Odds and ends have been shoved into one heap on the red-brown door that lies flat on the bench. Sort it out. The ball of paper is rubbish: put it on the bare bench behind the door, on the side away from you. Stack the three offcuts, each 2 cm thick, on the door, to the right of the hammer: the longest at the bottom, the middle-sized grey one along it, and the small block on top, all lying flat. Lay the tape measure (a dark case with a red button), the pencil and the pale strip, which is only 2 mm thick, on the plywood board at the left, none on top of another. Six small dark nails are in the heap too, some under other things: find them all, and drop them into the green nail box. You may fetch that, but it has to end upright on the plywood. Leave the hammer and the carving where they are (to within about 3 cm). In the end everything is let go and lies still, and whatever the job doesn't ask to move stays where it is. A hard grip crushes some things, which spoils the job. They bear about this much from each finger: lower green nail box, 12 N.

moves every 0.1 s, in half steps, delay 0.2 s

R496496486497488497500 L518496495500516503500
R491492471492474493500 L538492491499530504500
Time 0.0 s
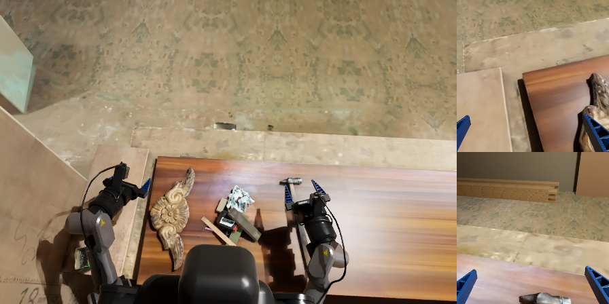C565 R573782345478525594598502522101e561778221 L418785353526557578595498470102e411777247

R494490449489458485500e605460481 L559484485498548506500e427462516
R489486437486448482500e618446487 L575480481498564509500e411448528
R491488428483442480500 L576482477497568513500
R488482428485440481500 L581480478498570511500
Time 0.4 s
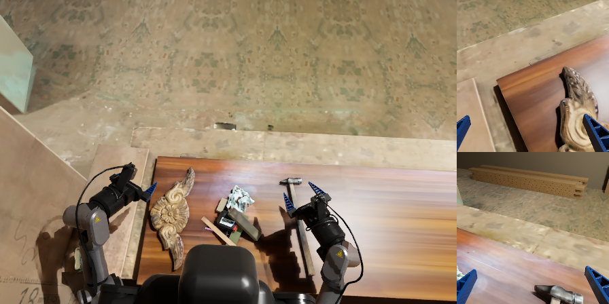C565 R569780335454534582587498549101e575772220 L430782349548560564580501440102e402772251

R491478431485440481500 L585476479499570510500e455438578
R489478431485438481500e597412532 L584476481496570510500e460426585
R489478434486440482500e589404535 L581480478497570513500
R490486433485444481500 L582478479498570511500
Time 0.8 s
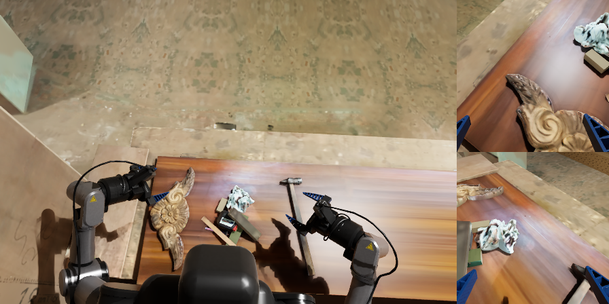C565 R565775320428548550555495583101e594758224 L448778344569565532539504408102e393759265

R491488450488456487500 L582478476498572511500e502394603
R492488466491468489500e544420523 L581478478498570511500e521380606
R497496482495484493500e530438508 L575478481498568511500
R501502493498496496500 L573478481498566511500
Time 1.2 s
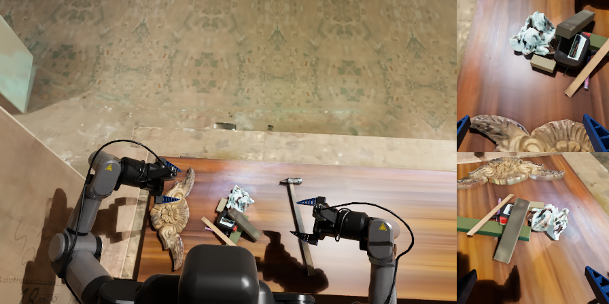C565 R562773308422559521525499597101e606743230 L466774338571570493487504401102e394740285

R501506496 L559480488499552510500
L545486492499538510500
Re511470496 L521494497499518507500
Re511470496 L504498501502504504500
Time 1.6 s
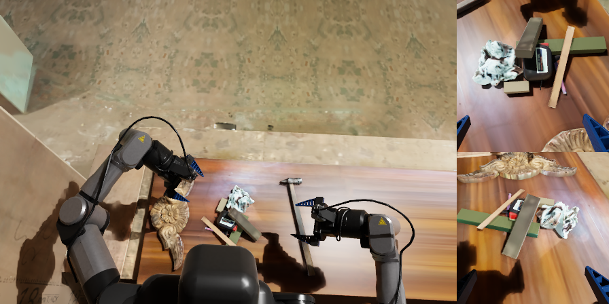C565 R562773308422560519523499597101e609737230 L478771335559573466450501413102e405721300

R504504495
hold
R499496504
hold
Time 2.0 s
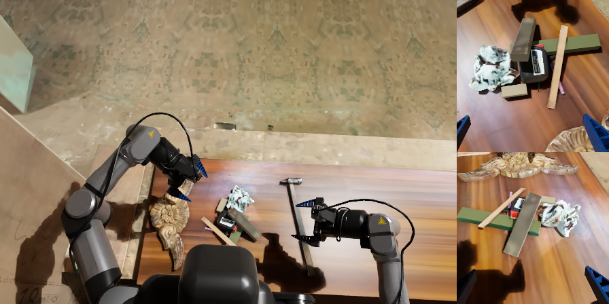C565 R563773307423561518523500597101e610734230 L479770335557574466448501415102e409717303

hold
hold
hold
hold
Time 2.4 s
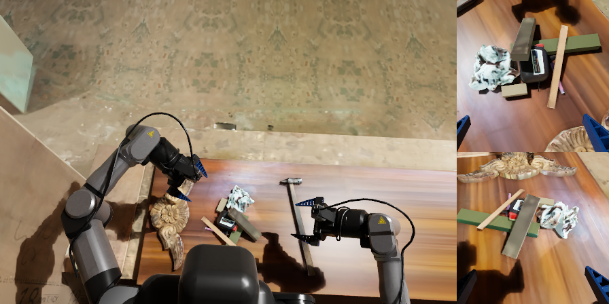C565 R562773308423560519523499597101e610734230 L479770335557574466448501414102e409717302

hold
R485510508506492490500 L474506496493488508465
R469518518513484479500 L450512490488476516465
R444524530522472466500e511460545 L413520484481460528478
R427530540528466456500e511450563 L389524477475450534495e431462458
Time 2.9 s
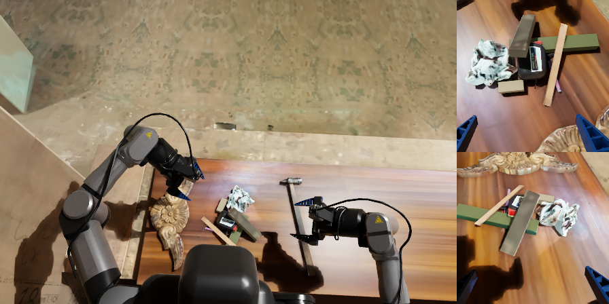C565 R560775309426565518518494598101e611732233 L474772334556576468456494410071e404715300

R420536539528460450500 L376526474474444536500e427454449
R418534542528458450500 L378524469475444537500
R415530548528454450500 L380522464477442535500
R410528548525452450500 L380526458477442535500
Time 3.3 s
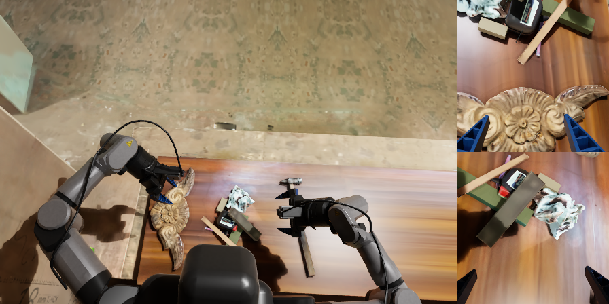C565 R547784318449585516488475596101e609729248 L450777329547584473500470405067e391709291

R407528548521452452500 L379528452478440534500
R407528548518450452500e407500639 L381526451481440534500
R412536548515452452500e395486629 L379526444481440534500
R421540548514454451500 L383526439481438534500
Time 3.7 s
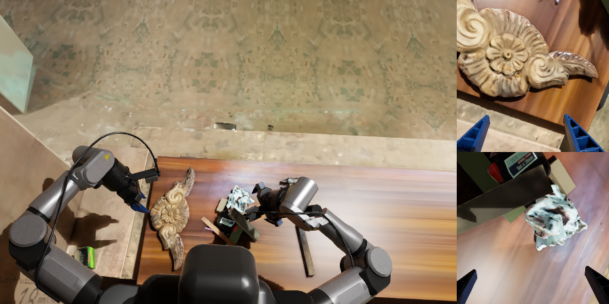C565 R530792327477596516448473581101e596733272 L425782320535591478549462422067e381703278

R440544532509466465500 L382526434484438534500
R460544518504480480500 L385524431485438532500
R486528507501492490500e479476521 L385524425485438532500
R493506502e497460516 L387526422488438532500
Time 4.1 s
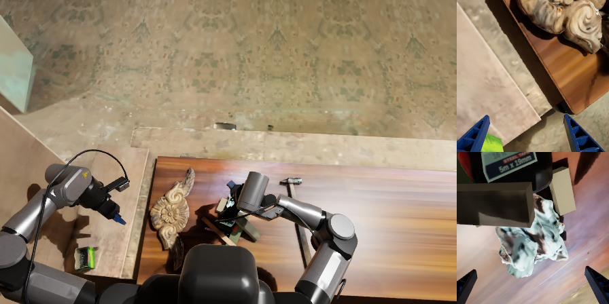C565 R519802334498598520425485564101e580732289 L401788307522595480586471459067e374697264

R505492507 L393524419491438532500
R502496504 L396524416491440532500
L419518434492454525500
Re502462510 L440514450493466517500
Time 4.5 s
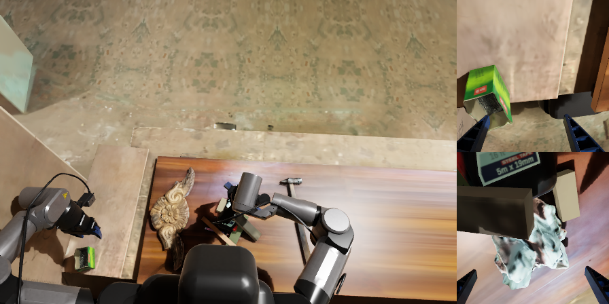C565 R519803334499598520424486563101e578728291 L378793291508598480600492504067e372692253

Re502462510 L472506478498484509500
R506494505 L489502491
hold
R498504496
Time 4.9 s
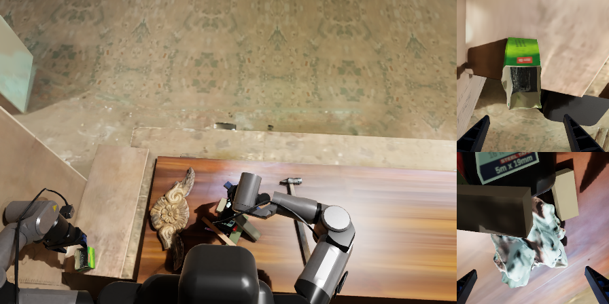C565 R519802335499598521424486563101e578725292 L370794285504597478598500518067e372690248

R497502497
hold
hold
hold
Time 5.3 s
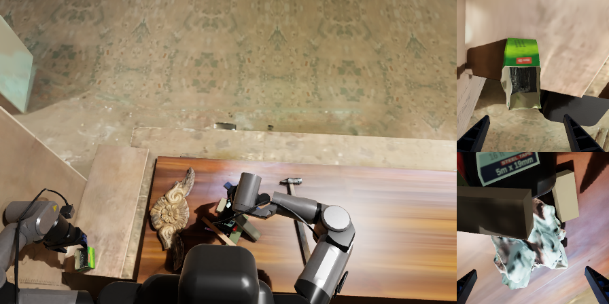C565 R518803334498598520424486563101e578725292 L370794285504597478598500518067e372690248

hold
hold
R504506501503494508500
R510510504507486519500
R512536505505486518500
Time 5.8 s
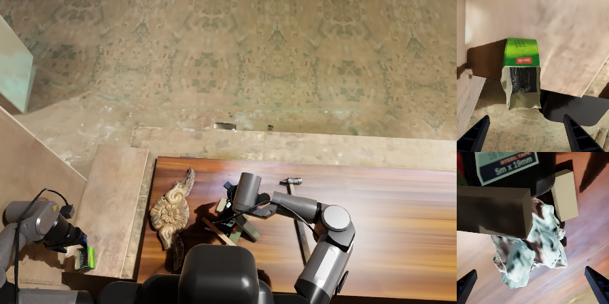C565 R518803335495598522423483561101e580725291 L370794285504597478598500518067e372690248

R508556509505492512500e523522477
R499566507500496506500e498528493
R499564507
R492548506
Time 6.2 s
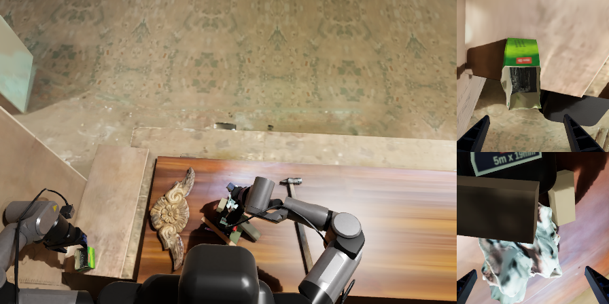C565 R519811337484596525421473555101e584728287 L370794285504597478598500518067e372690248

R493534502
R497516500500500500494
R498508496500498500494
R500504497500500500488
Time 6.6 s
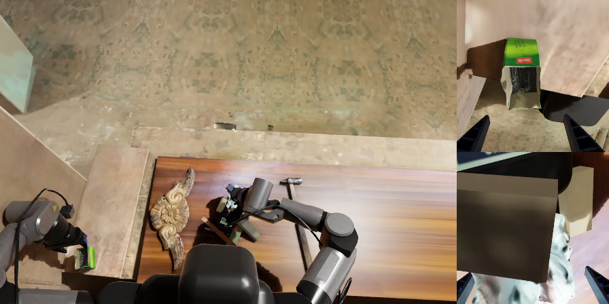C565 R518818339484596524421473555098e582732287 L370794285504597478598500518067e372690248

R500504497498500499488
R500502497498500499488
R498502499500498500488
R498500499500498500488
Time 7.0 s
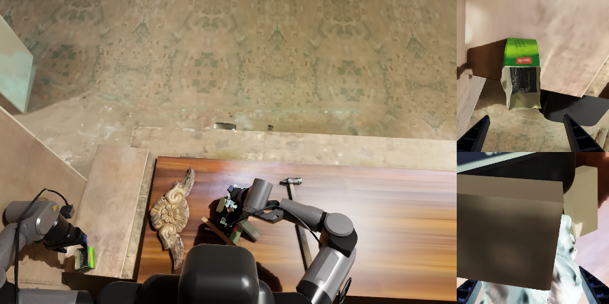C565 R518818338485596524421473555083e582732287 L370794285504597478598500518067e372690248

R500500497500500500488
R501502498500500500494
R500502500500500500494
R505482512500500500494
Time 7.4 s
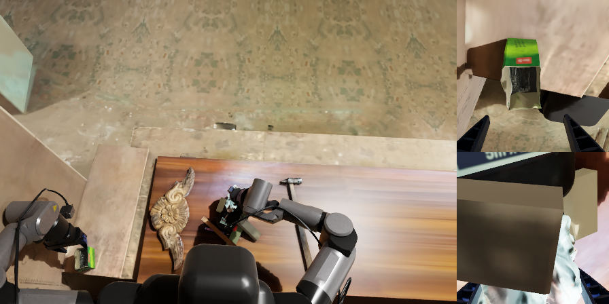C565 R518818338484596524421473554080e582732287 L370794285504597478598500518067e372690248

R511462523500500500504
R509444526
R502440515
R498462506
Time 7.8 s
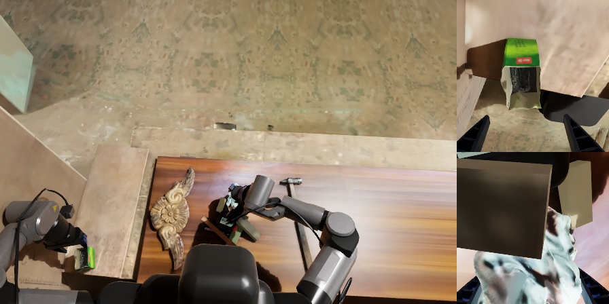C565 R520813341485596523421474555080e583729288 L370794285504597478598500518067e372690248

R498484506
R499496502
R499496502
R499496502
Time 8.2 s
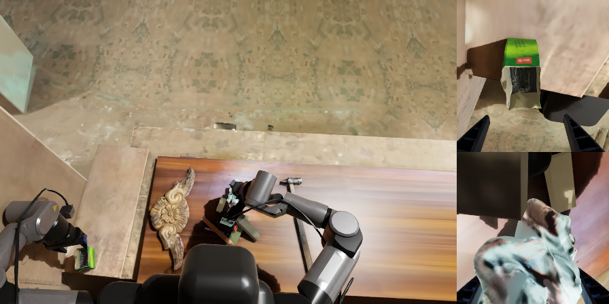C565 R519808341484596524420473554080e584726288 L370794285504597478598500518067e371690248

R499496502
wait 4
R500472500500500500507 L497524495
R500446500 L494548489499502504500
R502406515504502501500 L496568480496502505500
R509384524506504500500 L500576479
R524396567517510499500 L500574476
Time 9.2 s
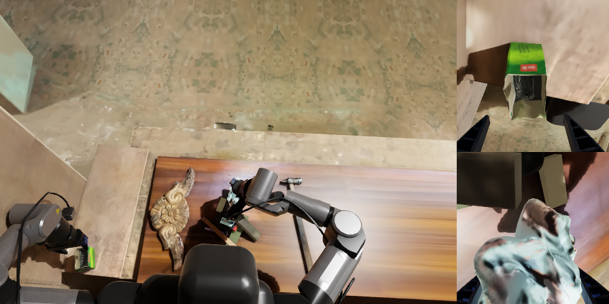C565 R520798341485596523421474555080e585722288 L369802284502598479598502517067e371693250

R537424597525514498500 L499570477
R551464614528520498500 L500554484
R555486623530520500500 L502538486
R556502621528520501500 L501518493499500502495
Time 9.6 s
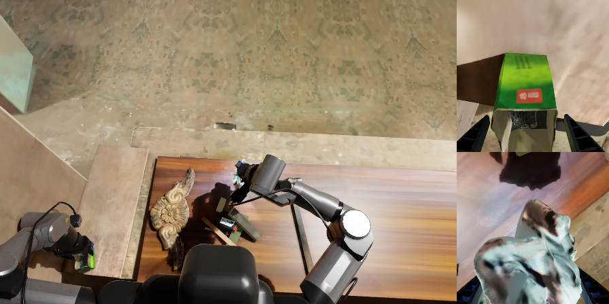C565 R527782359488591540426465557080e585716289 L369816280502597478598502517067e371697255

R556508618527520500500 L501508496499500502495
R555512616528520501500 L503502500499500502494
R554516614528518501500 L503502500498500499494
R548546593523516501500 L503502500498502499494
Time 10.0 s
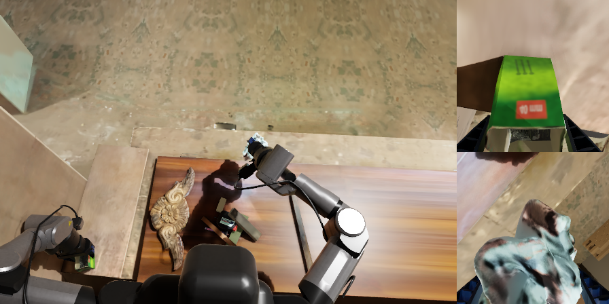C565 R538780385495579561434452558080e582719291 L369818279500597477598504518061e371699256

R537572576519514503500 L503502500500500500494
R522598541509508502500 L503500500500500500494
R512606516 L500500500500500500494
R506606502e460564497 L499500502500500500494
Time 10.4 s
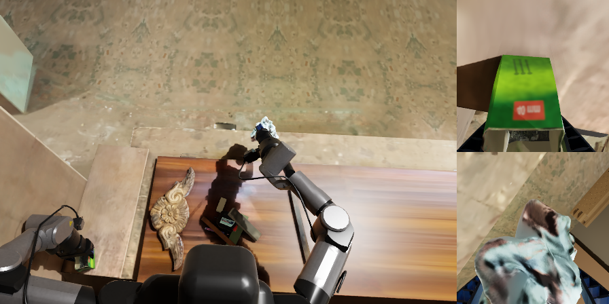C565 R546791402500569572440442555080e575728293 L369818279501597477598503517053e371699256

R503604497e457564494 L499500502500500500494
R501604493 L502500501500500500494
R501600493
R502576494
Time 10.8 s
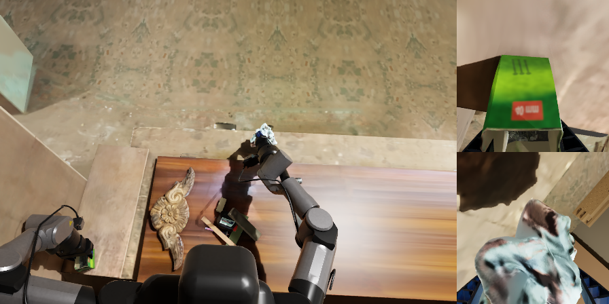C565 R546811403499569572440442555080e566739293 L369818279501597477598503517047e371699256

R501554493
R500526497 L500478500500500500507
R501514496 L500458500
R500506497501500498522 L497444503
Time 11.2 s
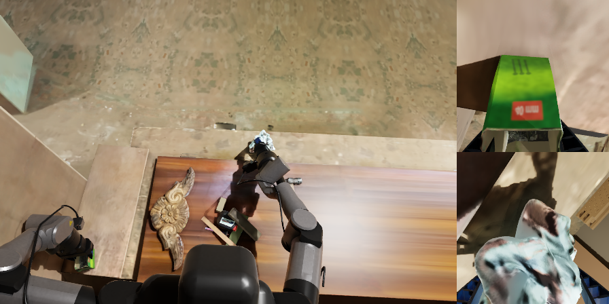C565 R546821402500570572440443556080e559744293 L370817279501597476598503517046e371698255

R500504497501500498522 L499440504
R498506496500500500513 L499462504
R503504497 L500488506
R503504497
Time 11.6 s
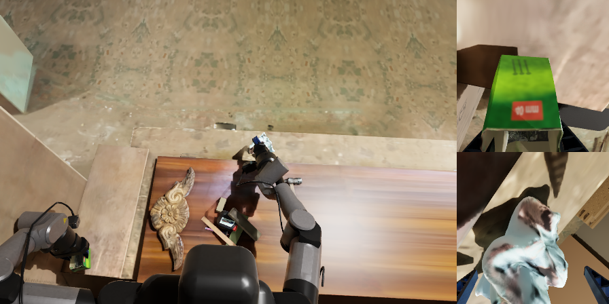C565 R546821402500569572440442556100e558744292 L369807279501597477598504517046e371694251

hold
hold
hold
hold
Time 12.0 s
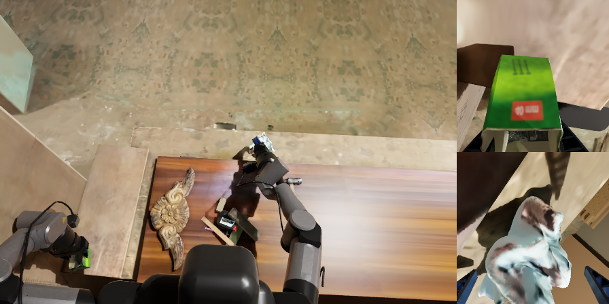C565 R546822402500569572440442556100e559744292 L369807279501597477598503517046e371693251

R500480479 L503470503501502498500
R500460457 L506444505501506498500
R501426450 L535436530504532495500
R497404452 L567442551508558491500
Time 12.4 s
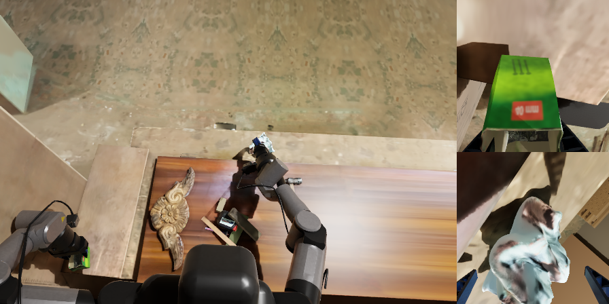C565 R547818398501570572441443556100e567743290 L370802279501597477599503515046e371692250

R488390447494508513495 L585466564511570488500
R482390436486516525495 L583486563509572489500
R470422410478528540494 L587498561508574488500
R466462385472536550494 L586498563508574488500
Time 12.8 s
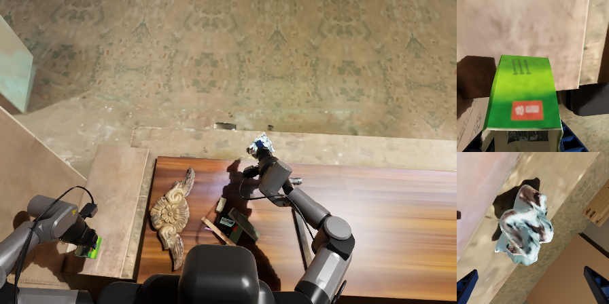C565 R545800385499575567450442564096e583736285 L385794290498598482595496469046e372691252

R463496366465538552494e541514456 L586500563508574488500
R469500366465542549494e538520454 L586500563509574487500
R466502366463544548494 L587500561509572489500
R467502365460544545494 L587498561508572491500
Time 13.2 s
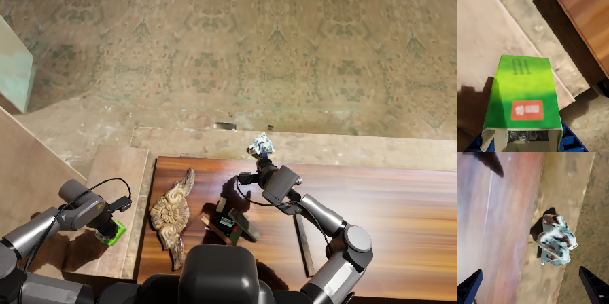C565 R538796358487586549494450586088e592734278 L403794303500599488565491424046e374696263

R469500366457546542494 L589498560508574491500
R469502366456546538494 L587500561509572492500e530538563
R471510370455544535494 L587500561508572494500e537538564
R469518372455544535494 L589502557508572494500
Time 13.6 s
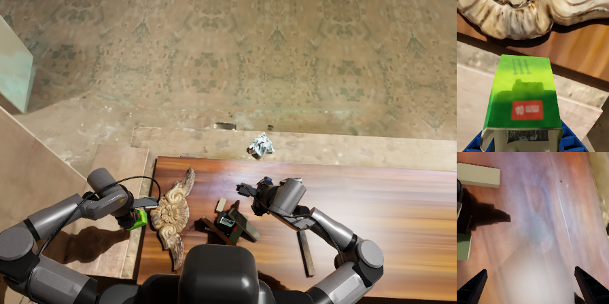C565 R530796330471592528537484591079e599736268 L420794315501600495516494401046e379702276

R480536413470530525494e523504453 L587500558510572495500
R491550452485514511494e512508468 L589498560508572497500
R500534479495506503494 L587498558510572498500
R498512493499502502494 L589498557510572498500
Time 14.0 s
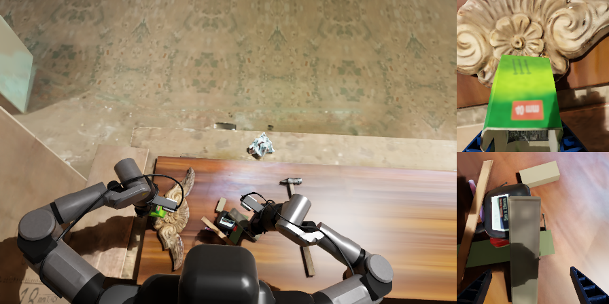C565 R526803311460590515557512581071e603737260 L438794327502600499463500407046e389708289

R499500502500500500494 L587498555511572499500
R500498503500500500494 L589498557511572499500e569498545
R499496504502500501494 L589500557510570501500e573494541
R499496504502500501494 L586498557511570502500
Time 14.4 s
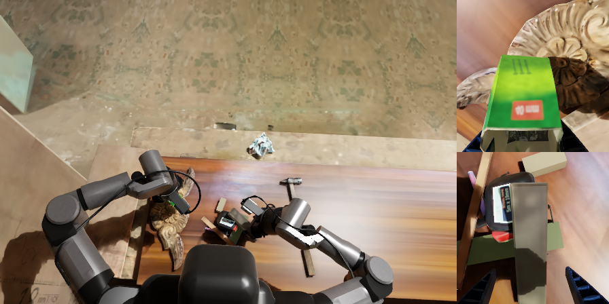C565 R526805310460590514558513581062e603738259 L456794338504600505420506440046e402711299

R500498503500500500494 L587500555514572502500
R500500500500500500494 L587500555514572502500
R499500502500500500495 L587502553511568502500
L584506553511566502500
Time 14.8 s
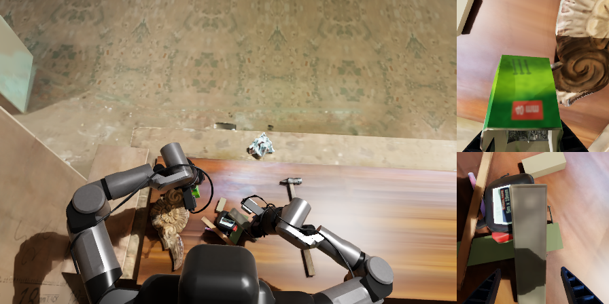C565 R526804310459590514558513581054e603738259 L473794349507599510401508491046e416712305

L577528549510560501500
L571546544510554501500
L538574523506530500500
L512590505500508500500
